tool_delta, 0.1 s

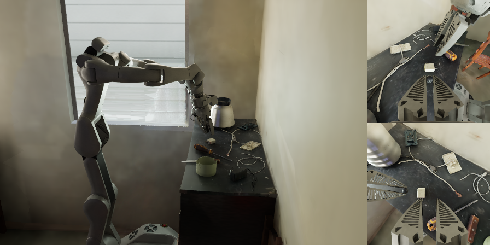R 152 719 1820, 28 95 15, 47 0 -88, 45. L 138 754 1935, 26 74 -63, -92 -1 -40, 20. Camera 814, 0 34 94, 100 0 0

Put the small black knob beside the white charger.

R485526480500499501498 L511506513506492496484
